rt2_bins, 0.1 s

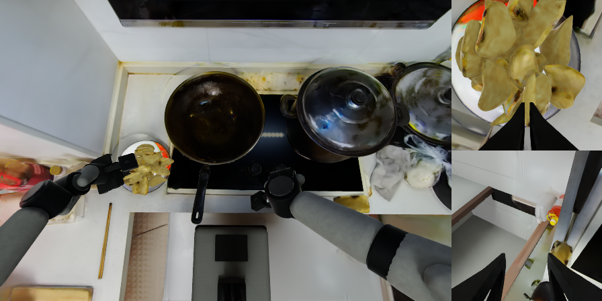R 330 -169 170, -47 -42 -77, 86 -2 -51, 39. L 441 365 118, 16 -23 -96, -93 -36 -7, 4. Camera 351 39 763, 25 0 -97, 1 -100 0

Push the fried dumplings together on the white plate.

0 128 128 128 128 128 128 141 127 131 130 137 133 118 255
